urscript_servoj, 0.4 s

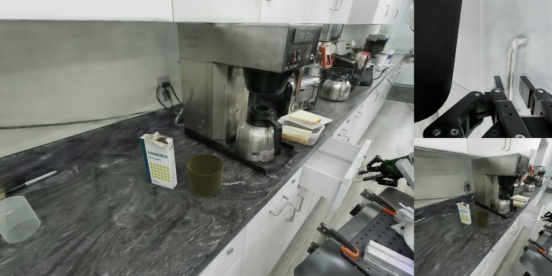R joints -31 39 -30 -145 107 119 -84, 269 -288 -125, 68 16 -71, 69 17 70, 27. Camera 53 634 438, 75 -46 -48, -53 -85 -1
servoj([-0.5473, 0.6754, -0.5295, -2.5351, 1.8645, 2.0687, -1.4669])
rq_move(177)

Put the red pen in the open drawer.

servoj([-0.4680, 0.3909, -0.6534, -2.6477, 1.6263, 2.2299, -1.2817])
rq_move(179)
